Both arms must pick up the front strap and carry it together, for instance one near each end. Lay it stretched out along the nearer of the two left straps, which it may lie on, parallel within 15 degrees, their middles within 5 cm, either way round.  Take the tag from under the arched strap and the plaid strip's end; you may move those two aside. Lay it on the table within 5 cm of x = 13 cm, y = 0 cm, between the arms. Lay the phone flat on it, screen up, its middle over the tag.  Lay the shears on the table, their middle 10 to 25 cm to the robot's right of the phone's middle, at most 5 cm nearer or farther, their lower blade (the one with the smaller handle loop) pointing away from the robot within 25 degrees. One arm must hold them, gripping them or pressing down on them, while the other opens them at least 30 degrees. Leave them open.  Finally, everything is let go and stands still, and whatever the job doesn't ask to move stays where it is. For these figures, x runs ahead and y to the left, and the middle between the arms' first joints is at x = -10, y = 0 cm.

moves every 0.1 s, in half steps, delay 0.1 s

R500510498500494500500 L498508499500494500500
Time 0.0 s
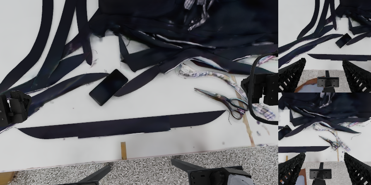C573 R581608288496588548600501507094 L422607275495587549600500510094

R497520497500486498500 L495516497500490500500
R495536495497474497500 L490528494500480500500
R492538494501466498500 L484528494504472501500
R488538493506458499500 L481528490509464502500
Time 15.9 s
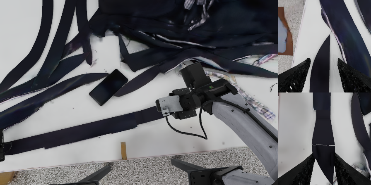C573 R532667284465594501477490597046 L363680245453588490476497597070

L505522497
L505520497
L502512500
L500504502
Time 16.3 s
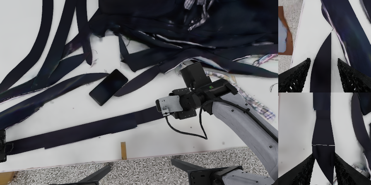C573 R532667284465594501477490597046 L364683244454588491477498597070

hold
hold
hold
hold
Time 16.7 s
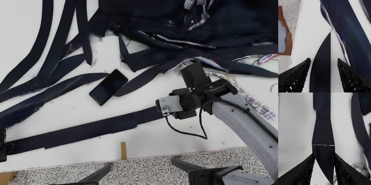C573 R532667284465594501477490597046 L364683245454588491477498597070

L502504500
L502506500
L502506500
hold
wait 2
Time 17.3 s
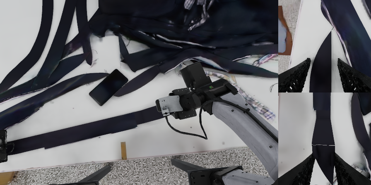C573 R532667284465594501477490597046 L364684244454588491477498597070

hold
L500504500
L500506500
L500504500
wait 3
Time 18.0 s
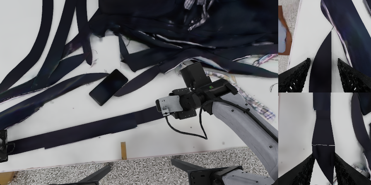C573 R532667284465594501477490597046 L364685244454588491477498597070

L500504500
L500506500
L500506500
L502506500
L501506498
L503506497
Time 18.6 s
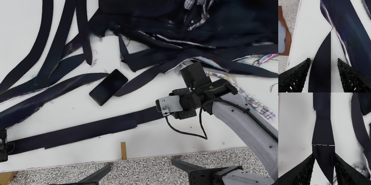C573 R532667284465594501477490597046 L363685245453588492477497597070

L503506497
L503506497
L503506497
L505506497
L506506499498500499460
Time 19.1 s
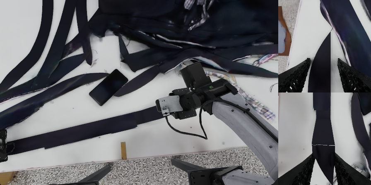C573 R532667284465594501477490597046 L363685245453588492477497597070

L503506497498500499460
L504506499499500496460
L504506499499500496460
L504506501499500496460
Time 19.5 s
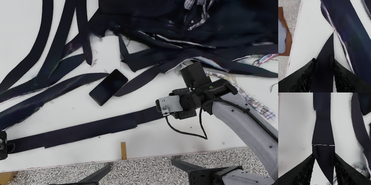C573 R532667284465594501477490597046 L363685244453588491477498597045

L504506501499500496460
L504506501
L504506501
L504506501
L504506501
L504506501
L504506501
L504506501
L504506501
R496498501 L500490500
R494494501 L498476499
R490490502 L489450499501500498490
R486486502500500502490 L481424499
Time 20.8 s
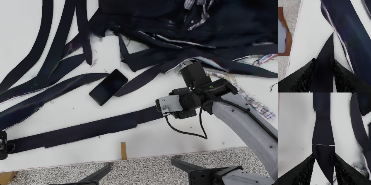C573 R532666284465594502477489597046 L363685244453588491477498597045

R481486499 L471398499502498501490
R477486498498500500490 L465378499501500506490
R482490494 L473394499502500508490
R470494497 L465402492
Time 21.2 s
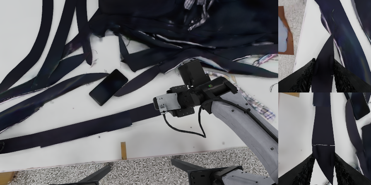C573 R529663286463593505475485596046 L359676245454588491475498597045

R459498500495502497490 L457408484
R434500509500500500490 L434416484502498508490
R423512514502498501490 L422430487503496512490
R424524517504500501490 L429454487502496510490
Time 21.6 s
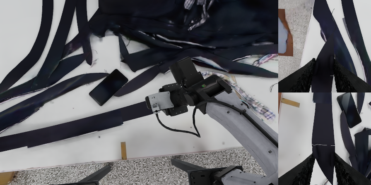C573 R520659286461592505472483594046 L351666243452587491473495596045

R421524529507500502490 L427470490502498508490
R415518538511502503490 L417468492503498512490
R410516542514502505490 L406464497506498515490
R434516533511504501490 L424460503506498517490
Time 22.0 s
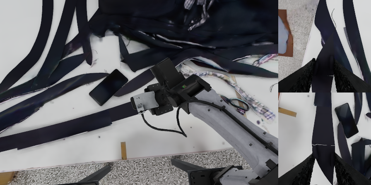C573 R508660287458591506468479593046 L342666240452587489470496595045

R434518533511504501490 L420458504507498519490
R429520537511504501490 L414456503507498521490
R415520540511502503490 L397456502508498523490
R407522538514502505490 L392456499508496523490
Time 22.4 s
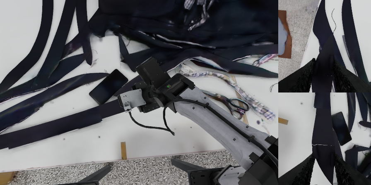C573 R497660290455589509467474591046 L332667239450586489468493594045

R407522540514502505490 L392456499508496523490
R419520537513502503490 L403454502507498521490
R417520540513502503490 L405454501507498521490
R417522538514502505490 L403454500507498521490
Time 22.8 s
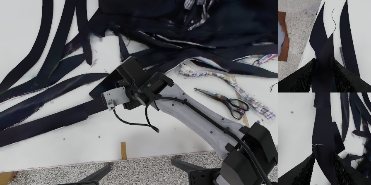C573 R483660294452587512465468588046 L320667238447584489465490593045

R430524534511504503490 L416454501507498521490
R427526531511502503490 L413456498505496521490
R420526535511502503490 L410456496505496521490
R436524533511504503490 L424454501505498519490
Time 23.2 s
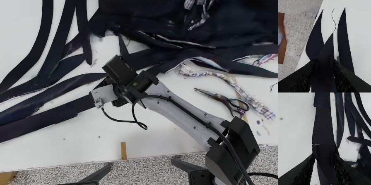C573 R472660297449585515463463586046 L309667237444582490463486592045

R435526529511504503490 L425456497504498517490
R435528529509504502490 L422454495504498517490
R422526534511502503490 L412454496505496519490
R422530532511502503490 L417462490504496516490
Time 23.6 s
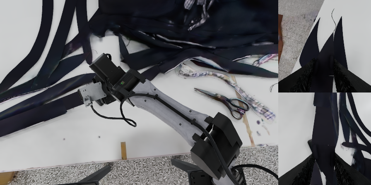C573 R462660300446582518463458583046 L299666237440579490462482591045

R428538527511502501490 L425466488504496516490
R428538527511502501490 L429470489503496514490
R431546528511502501490 L433476490503496514490
R433552528510502499490 L433480490503496514490
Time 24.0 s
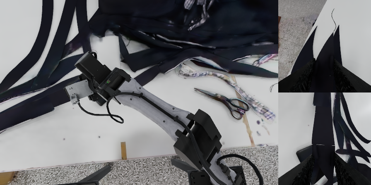C573 R450659303442579520462452579046 L288666236435576490461478589045

R444570523508502498490 L442496490502496510490
R455580520505504497490 L450506490502496508490
R467586517503504495490 L458510490501498506490
R473568517505504497490 L471498491501498506490
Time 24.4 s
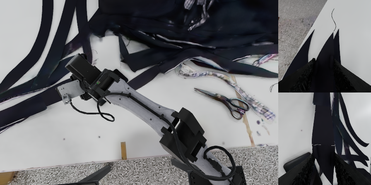C573 R441665305441578521462450578046 L280671235434574490460476588045

R477558516506504499490 L476490494502498508490
R479552516506504500490 L476482496502500510490
R477550514506504500490 L475480498503500512490
R477554514506504500490 L472484497503500512490
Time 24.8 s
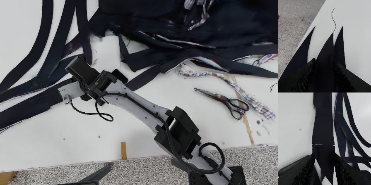C573 R440669305442579521461451578046 L279676235435576489459477588045

R479554514506504500490 L472484497503498512490
R480552511506504500490 L472486497503498512490
R480552511507504502490 L473484499501500512490
R480554509506504500490 L471478499502500514490
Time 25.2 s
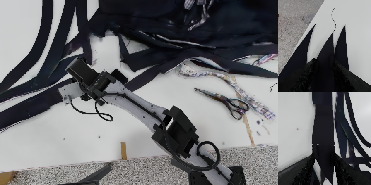C573 R439672306442578522461450577046 L279680234436576489459478588045

R484554508504504501490 L473470499503500514490
R487556505 L473468499502500514490
R489552507 L477468498501500512490
R491552506 L477468498501500512490
